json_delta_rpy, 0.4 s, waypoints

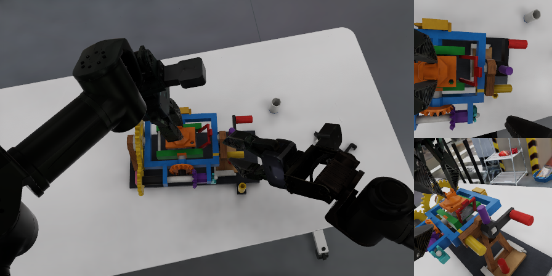R 443 -127 241, 51 62 -59, -63 -19 -75, 44. L 525 -30 202, -18 -29 -94, -98 14 14, 24. Camera 149 -28 1099, 36 -7 -93, -18 -98 0

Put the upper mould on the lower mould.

{"right": {"grip": 0.45}, "left": {"position": {"x": 0.3, "y": -0.5, "z": -5.5}, "rotation": {"roll": 0.8, "pitch": 0.2, "yaw": -0.1}, "grip": 0.11}}
